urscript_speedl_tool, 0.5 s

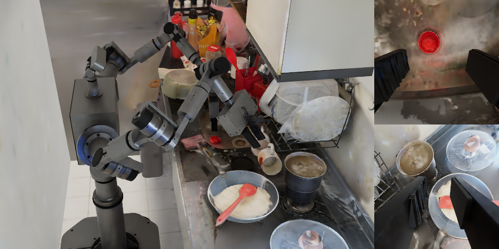R 236 862 1166, 58 79 -19, -51 17 -85, 30. L 130 1180 1732, 6 100 -1, 1 -1 -100, 72. Camera 1196, 0 56 83, 100 0 0

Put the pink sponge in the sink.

speedl(in_tool([0.000, 0.000, 0.000, 0.00, 0.00, 0.00]), a=5) # right
rq_move(149) # right
speedl(in_tool([-0.078, 0.114, -0.113, 0.03, -0.08, -0.57]), a=5) # left
rq_move(0) # left
